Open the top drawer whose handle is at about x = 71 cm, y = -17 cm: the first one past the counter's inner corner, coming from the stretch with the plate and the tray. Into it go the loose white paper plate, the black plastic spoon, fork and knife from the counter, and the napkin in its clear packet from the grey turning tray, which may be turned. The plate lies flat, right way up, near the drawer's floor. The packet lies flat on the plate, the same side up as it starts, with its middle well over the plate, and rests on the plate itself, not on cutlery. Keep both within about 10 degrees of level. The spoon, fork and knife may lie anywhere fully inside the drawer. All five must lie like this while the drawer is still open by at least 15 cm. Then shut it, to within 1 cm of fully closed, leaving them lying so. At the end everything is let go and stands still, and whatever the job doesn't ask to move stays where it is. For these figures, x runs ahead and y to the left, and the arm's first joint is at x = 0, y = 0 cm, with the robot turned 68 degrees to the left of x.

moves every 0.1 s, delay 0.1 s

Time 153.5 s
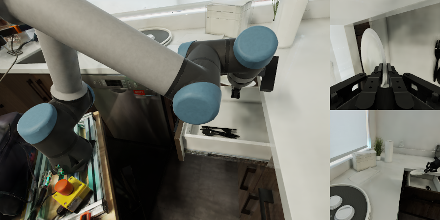C542 R551597375517576562468564430008

R476530490501503493493
R479522493500503494495
R485514495500502496500
R490507496500501497500
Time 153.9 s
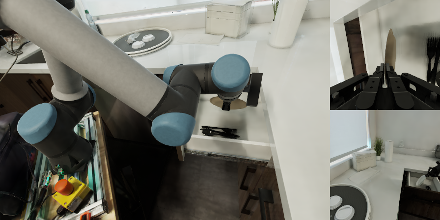C542 R545606373524575562470566431003

R494503498
R496500498
R498499499
R498498499
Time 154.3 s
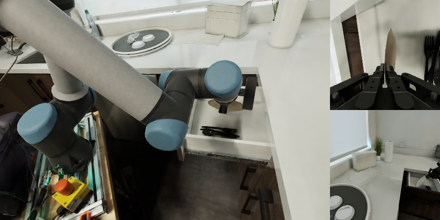C542 R543608372525574562471567431003

R499498499
R499498500
hold
hold
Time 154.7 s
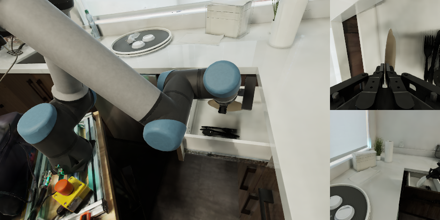C542 R543607372526574562471567431003

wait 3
R502505503504500499497
R503510507507500497497
R505514510511500496497
R505518512513500495497
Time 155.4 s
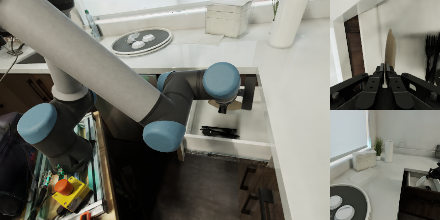C542 R543607373527572564472569433003

R505520513514500495497
R505522513515500495497
R504523512515500495497
R503520510512500496497
